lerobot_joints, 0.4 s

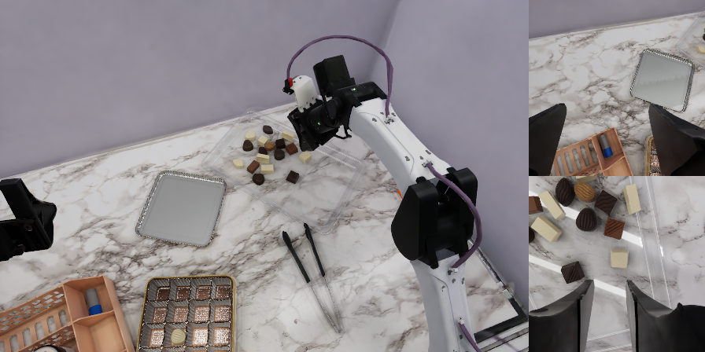R joints 0 140 132 -51 -13 -21, 573 -283 97, 51 23 -83, 40 -92 0, 32. L joints -6 85 88 -29 5 2, 434 251 335, 89 -18 -42, -19 -98 1, 87. Camera 122 -9 765, 50 -18 -85, -33 -94 0
{"right_j1.pos": 0.3, "right_j2.pos": 140.1, "right_j3.pos": 132.0, "right_j4.pos": -50.5, "right_j5.pos": -13.2, "right_j6.pos": -20.9, "right_grip.pos": 37, "left_j1.pos": -6.3, "left_j2.pos": 84.5, "left_j3.pos": 88.4, "left_j4.pos": -28.6, "left_j5.pos": 5.2, "left_j6.pos": 1.8, "left_grip.pos": 100}

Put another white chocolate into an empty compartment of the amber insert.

{"right_j1.pos": -0.9, "right_j2.pos": 144.0, "right_j3.pos": 132.7, "right_j4.pos": -48.9, "right_j5.pos": -14.5, "right_j6.pos": -22.3, "right_grip.pos": 37, "left_j1.pos": -6.3, "left_j2.pos": 84.5, "left_j3.pos": 88.4, "left_j4.pos": -28.6, "left_j5.pos": 5.2, "left_j6.pos": 1.8, "left_grip.pos": 100}
